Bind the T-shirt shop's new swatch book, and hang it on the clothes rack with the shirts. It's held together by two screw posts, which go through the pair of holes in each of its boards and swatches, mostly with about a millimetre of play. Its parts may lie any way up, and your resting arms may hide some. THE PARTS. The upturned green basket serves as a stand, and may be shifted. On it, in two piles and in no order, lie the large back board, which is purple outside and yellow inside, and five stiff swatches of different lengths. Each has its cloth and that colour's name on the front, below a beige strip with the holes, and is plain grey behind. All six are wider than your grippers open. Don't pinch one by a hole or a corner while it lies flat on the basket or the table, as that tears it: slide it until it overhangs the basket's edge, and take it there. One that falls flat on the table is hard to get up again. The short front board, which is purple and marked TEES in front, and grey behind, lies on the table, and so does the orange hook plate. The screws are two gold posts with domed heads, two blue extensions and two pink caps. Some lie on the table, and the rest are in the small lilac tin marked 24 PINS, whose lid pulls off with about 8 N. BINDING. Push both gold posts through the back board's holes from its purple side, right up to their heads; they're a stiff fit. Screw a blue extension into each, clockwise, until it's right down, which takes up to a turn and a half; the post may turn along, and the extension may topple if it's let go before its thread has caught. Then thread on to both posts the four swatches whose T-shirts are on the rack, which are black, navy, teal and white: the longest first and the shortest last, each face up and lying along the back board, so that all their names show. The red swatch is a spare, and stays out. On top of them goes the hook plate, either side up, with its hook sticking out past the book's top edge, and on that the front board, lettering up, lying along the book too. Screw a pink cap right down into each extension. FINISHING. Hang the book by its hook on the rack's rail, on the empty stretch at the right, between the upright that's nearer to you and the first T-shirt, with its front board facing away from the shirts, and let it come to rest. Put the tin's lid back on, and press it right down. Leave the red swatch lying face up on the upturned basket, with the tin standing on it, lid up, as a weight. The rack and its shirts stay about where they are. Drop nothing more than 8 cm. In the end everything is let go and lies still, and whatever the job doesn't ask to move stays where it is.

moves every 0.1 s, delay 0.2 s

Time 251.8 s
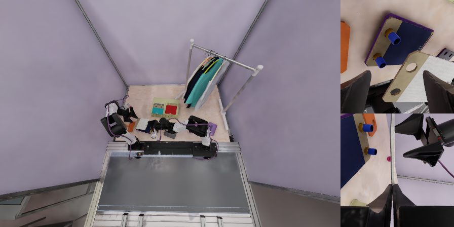C562 R442710337404525508476404511003 L410716349548587514582450527072

R494513500504501500498
R494508500504501501498
R494508499504501501498
R494509499504501501498
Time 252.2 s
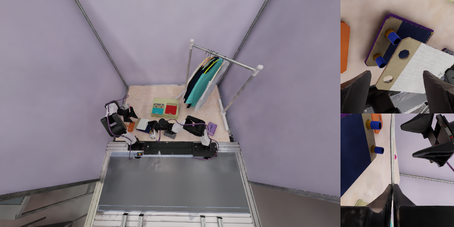C562 R442714338404526510475404510003 L410716349548587514582450527072

R495510499503501500498
R495510499
R497504500
R497497501
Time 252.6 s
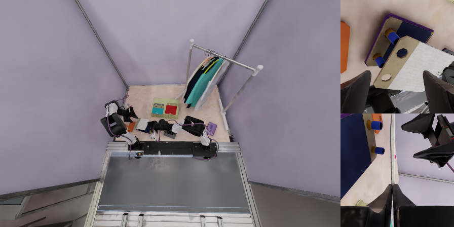C562 R441716338404526511475404509003 L410716349548587514582450527072

R498495501
R499497500
hold
R501502499
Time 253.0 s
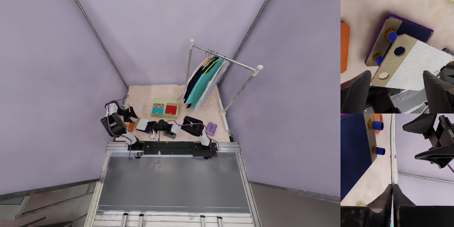C562 R440716338404525512476403507003 L410716349548587514582450527072

hold
R501502499
R501502499
R501502499
R501502499
R501502499
R501502499
R501503500500499500498
R502503501500499501498
R503506502
R504509503
R505514503499499500498
R507517504
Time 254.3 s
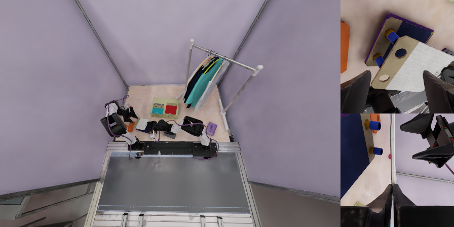C562 R440716338404524513477403507003 L410716349548587514582450527072

R507517503
R506516503
R505515503
R505515502498499499498
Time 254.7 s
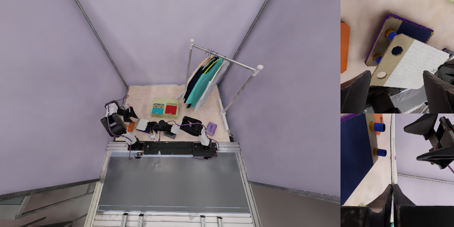C562 R440718338404524512477403507003 L410716349548587514582450527072

R505512502
R506510502
R507508503
R508508502
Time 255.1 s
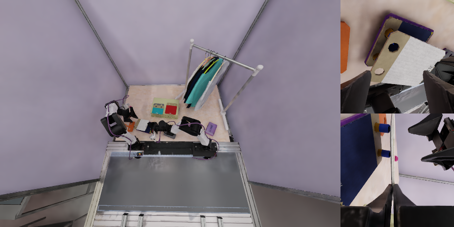C562 R440720338404524511477403507003 L410716349548587514582450527072

R508508502
R509508502
R509506502
R509505501
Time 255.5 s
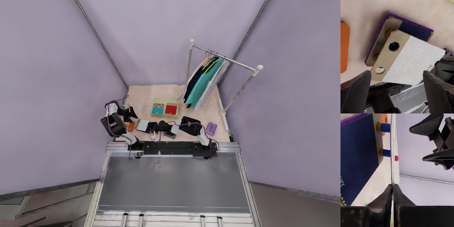C562 R441721338404524511476403507003 L410716349548587514582450527072

R507507502
R506508502
R505510503
R505512503
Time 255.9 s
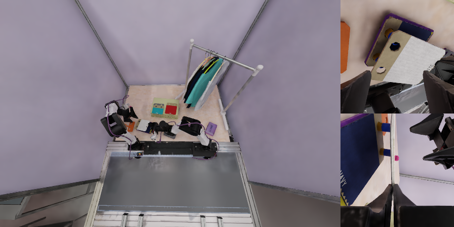C562 R441721338404524511477403507003 L410716349548587514582450527072

R505512503
R505511503
R505510503
R505510503
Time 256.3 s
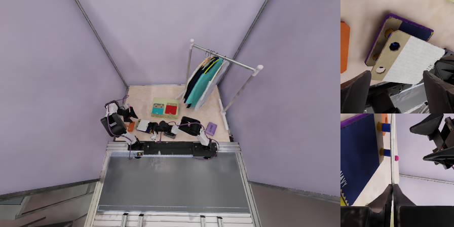C562 R441721338403523511477403506003 L410716349548587514582450527072

R505510502
R505510502
R505510502
R505510501
R504509500499500497498
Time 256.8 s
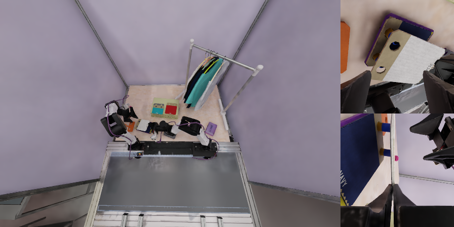C562 R441722338403523511478403506003 L410716349548587515582450527072

R503508499499501497498
R502508499499501497498
R502508500499501497498
R502508501499501497498
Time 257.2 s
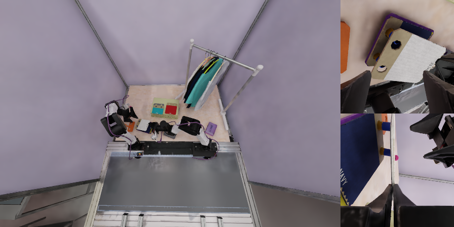C562 R442722338403522511478403506003 L410716349548587515582450527072

R502508501499501497498
R502507500499501497498
R502507500499501497498
R502507500499500497498
R502507500499500497498
R502507500
R501506499
R501505499
R501505500
R501504500
R501504500
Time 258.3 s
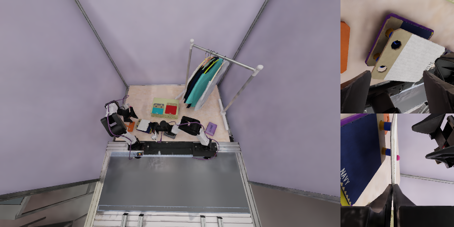C562 R442723338403523510477403507003 L410716349548587515582450527072

R501503499
R500502499
hold
hold
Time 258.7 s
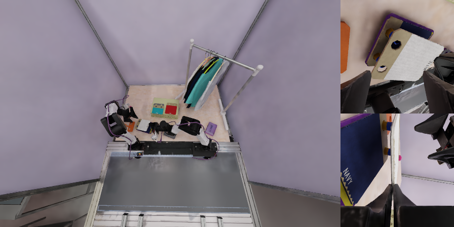C562 R442723338404524510476403507003 L410716349548587515582450527072

hold
R500496500
R501492500
R504487499
R508480497
R510477497
R509476498501500503497
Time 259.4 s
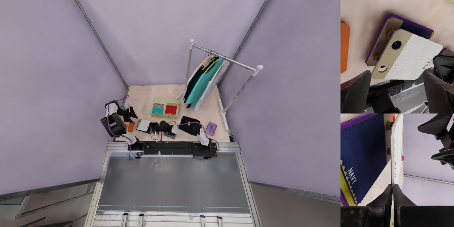C562 R443725338404527510474404508004 L410716349548587515582450527072

R506476499501501505497
R503476500502501506497
R501476501502501506497
R499476502502500507497
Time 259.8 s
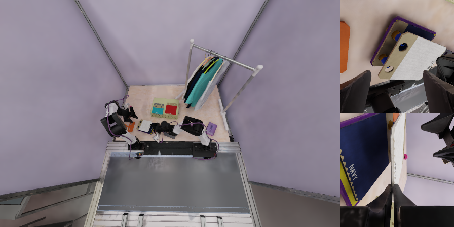C562 R447724337405530510471405509004 L410716349548587515582450527072

R498476502502500507497
R497476502502500507497
R497475502502501507497
R497476503502501507497
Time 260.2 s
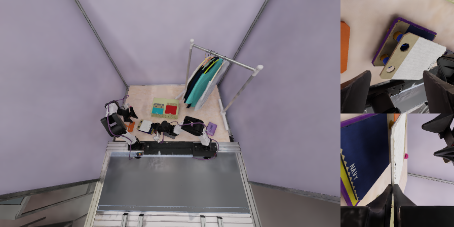C562 R447724336405531510470405509004 L410716349548587515582450527072

R496476503502501507497
R495477503503500507497
R494478502503500507497
R494480502503500506497
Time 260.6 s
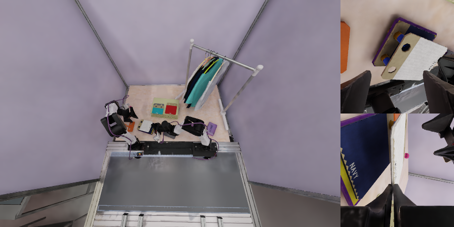C562 R448724336405531510470405510004 L410716349548587515582450527072

R495483502503500506497
R495486502503500505497
R496489502502500504497
R496492501502500503497
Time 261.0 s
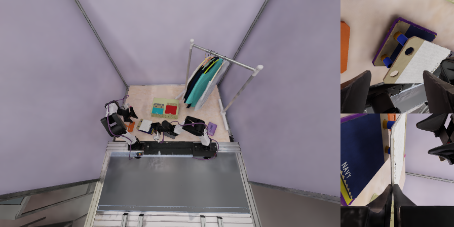C562 R448721336405528510473404510004 L410716349548587515582450527072

R497494501
R498496501
R498498502
R498499501
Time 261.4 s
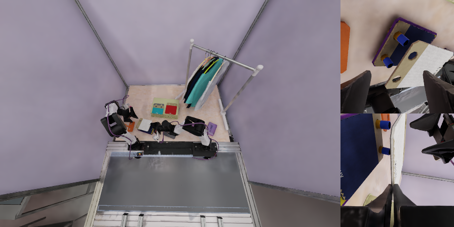C562 R447719337404526510475403508004 L410716349548587515582450527072

hold
hold
R501503500
R501503500
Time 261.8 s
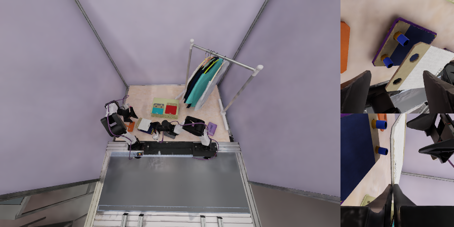C562 R446718337404524511476403508004 L410716349548587515582450527072

R501503500
R501503500
R501503500
R501503500
R500504500500501500497
R500505500500504501497
R500509499499505501497
R501514498499505500497
R501520493498504499497
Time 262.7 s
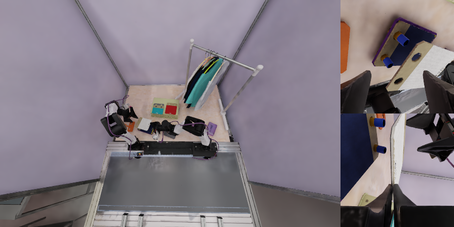C562 R447717338404523513478403507004 L410716349548587515582450527072

R501521492497503498497
R502521492496502497497
R503521492496502497497
R503524492495502497497
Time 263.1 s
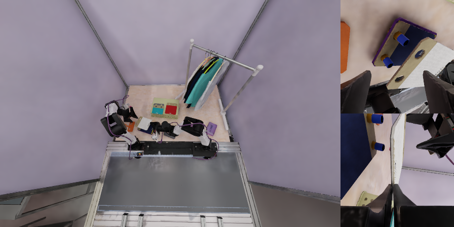C562 R446718338404521517479402506004 L410716349548587515582450527072

R503526490495501496497
R503524490495501496497
R503521492496500496497
R504518493496500497497
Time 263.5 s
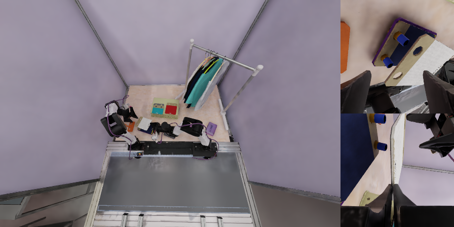C562 R446719338404522519479402507004 L410716349548587515582450527072

R503518493496500497497
R503518493496500497497
R503519492496500497497
R503517493496500497497
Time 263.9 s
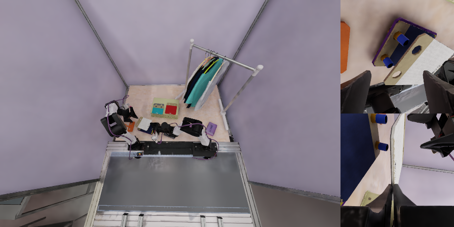C562 R446720338404522520479402507004 L410716349548587515582450527072

R503513494497500498497
R502505498
hold
hold
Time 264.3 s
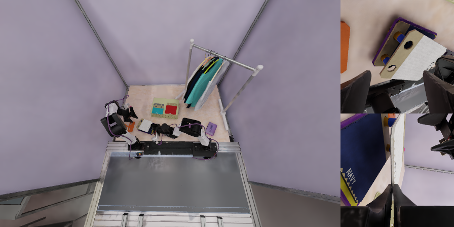C562 R447724336405525519476403510004 L410716349548587515582450527072

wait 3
R500500499
R500500497
R500502497
R499504497
R499506498
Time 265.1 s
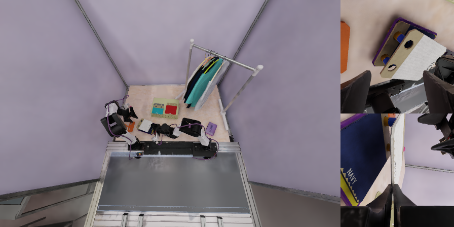C562 R447724336405525519477403511004 L410716349548587515582450527072

R499508499
R499506499
R499502499
R500502499
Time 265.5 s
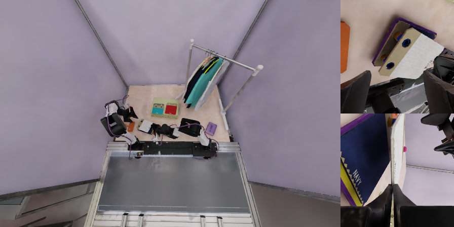C562 R447726336405525519477403511004 L410716349548587515582450527072

R501501498
R502502498
R503502497
R503502497
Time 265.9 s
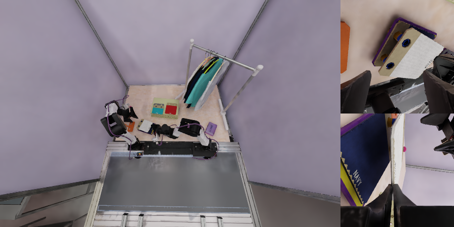C562 R447726335405524519477403511004 L410716349548587515582450527072

R504502497
R502503498
R501504499
R499504499
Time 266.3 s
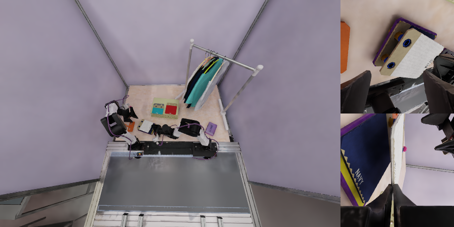C562 R448727335405524519477403511004 L410716349548587515582450527072

R498506499
R498506499
R498505499
R498502499
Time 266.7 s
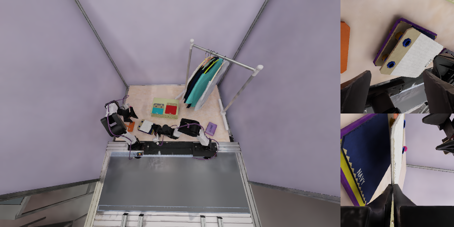C562 R448728335405524519477403511004 L410716349548587515582450527072

R498500499
hold
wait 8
R499499501500499500514 L504500505504503500460
R499499500500499500511 L507499511508506500460
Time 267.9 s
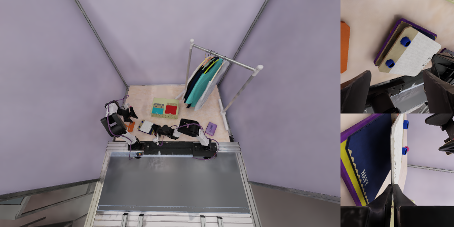C562 R448729335405525519477403511003 L410716349548587515582450527072

R503515496495494491509 L517496524517514501460
R507532492490490482500 L526493536525521502465
R510535494487486477500 L541487547535531501470
R512527498485484476500 L550482554542537501487
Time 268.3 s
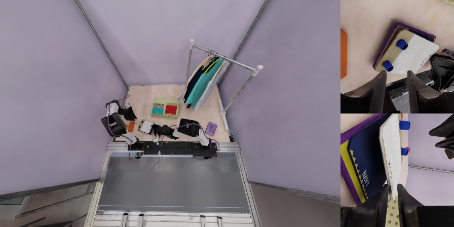C562 R448731334406528517473404512014 L412716352549586516584449519021

R520516497484488475500 L559476557547542499500
R530516489484491471500 L564473560550545498500
R528499486488494476500 L563471559550545496500
R521481487492495482500 L561470559550544495500
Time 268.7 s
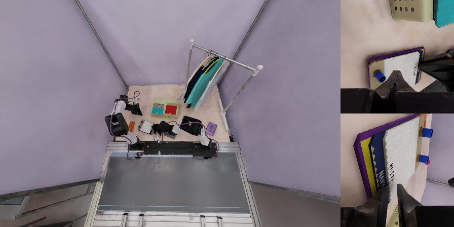C562 R448735335411545504456412519013 L429714364557579522581449471000

R514464497498502491537 L557474555547541494500
R508450506503507498537 L554479551544539493500
R503448518511523509525 L553481551543537492500
R500451528516536517500 L553480554543535492500
